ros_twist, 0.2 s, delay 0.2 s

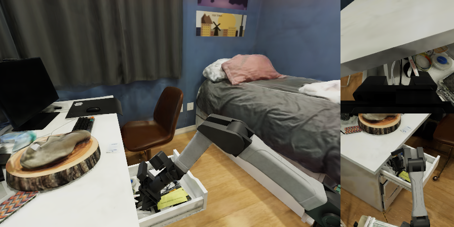R 410 363 -119, 17 76 -62, 93 -34 -15, 15. Camera -74 463 497, 84 -39 -39, -43 -90 -2

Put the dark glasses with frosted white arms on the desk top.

twist: {linear: {x: 0.002, y: 0.000, z: 0.047}, angular: {x: 0.00, y: 0.00, z: 0.00}}
gripper: {position: 0.007}
